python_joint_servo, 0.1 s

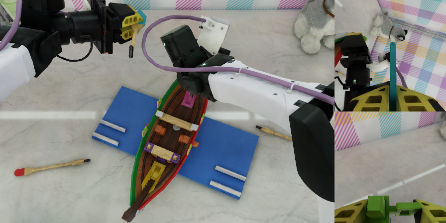R joints 37 122 89 -15 49 41, 493 -90 132, 80 -33 -49, -39 -92 -2, 43. L joints -13 99 80 -7 48 -84, 443 79 281, 42 -85 -31, 35 -16 92, 5. Camera 12 2 714, 46 3 -89, 1 -100 -2
right.servo_j([0.652, 2.127, 1.551, -0.256, 0.847, 0.719])
right.gripper.move(0.043)
left.servo_j([-0.229, 1.726, 1.392, -0.125, 0.831, -1.465])
left.gripper.move(0.005)

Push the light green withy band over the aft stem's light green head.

right.servo_j([0.652, 2.127, 1.550, -0.256, 0.845, 0.719])
right.gripper.move(0.002)
left.gripper.move(0.000)
